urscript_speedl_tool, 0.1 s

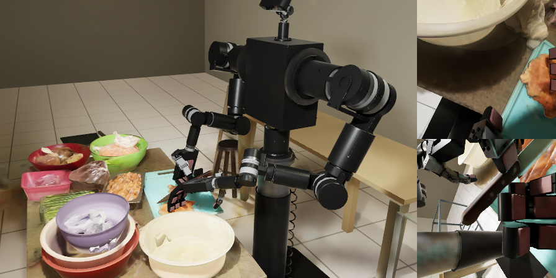R -68 832 1665, -33 44 -84, 46 85 26, 0, tips -18 94 159, -26 127 155, -16 94 83, -12 113 60. L -11 858 1487, 20 61 77, 86 -48 15, 117, tips -35 -91 164, 56 -215 209, 52 -241 184, 46 -262 153. Base. Camera 926, 0 34 94, 100 0 0

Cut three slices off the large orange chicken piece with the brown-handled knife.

speedl(in_tool([0.000, 0.000, 0.000, 0.00, 0.00, 0.00]), a=5) # right
rq_move(255) # right
set_thumb([0.000, 0.000, 0.000]) # right
set_index([0.000, 0.000, 0.000]) # right
set_middle([0.000, 0.000, 0.000]) # right
set_ring([0.000, 0.000, 0.000]) # right
speedl(in_tool([0.000, 0.000, 0.000, 0.00, 0.00, 0.00]), a=5) # left
rq_move(10) # left
set_thumb([0.000, 0.000, 0.000]) # left
set_index([0.011, 0.002, -0.003]) # left
set_middle([0.011, 0.003, -0.004]) # left
set_ring([0.000, 0.000, 0.000]) # left
set_base([0.000, 0.000, 0.00])
